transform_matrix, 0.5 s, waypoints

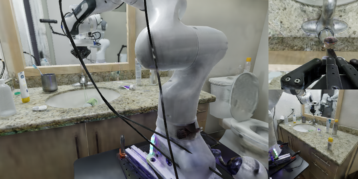R 775 205 173, 32 -2 -95, 6 100 0, 0. Camera -332 271 306, 88 -36 -30, -38 -93 0
matrix: -0.945 0.059 0.320 0.775 0.055 0.998 -0.023 0.205 -0.321 -0.004 -0.947 0.173; gripper: 0.000

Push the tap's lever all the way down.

matrix: -0.944 0.053 0.327 0.737 0.051 0.999 -0.015 0.204 -0.327 0.002 -0.945 0.148
